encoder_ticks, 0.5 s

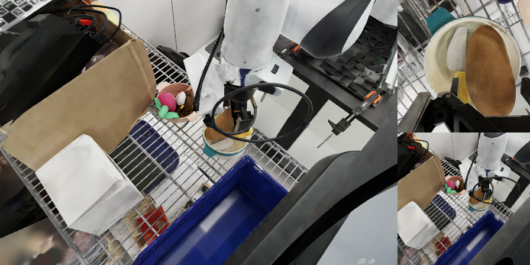R joints -20 41 15 -108 -15 149 -150, 630 -54 81, 4 2 -100, -43 -90 -3, 76. Camera 893 129 611, -30 -34 -89, -76 65 0
1822,2513,2216,815,1874,3740,341,76

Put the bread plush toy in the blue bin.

1816,2524,2221,821,1866,3742,346,76
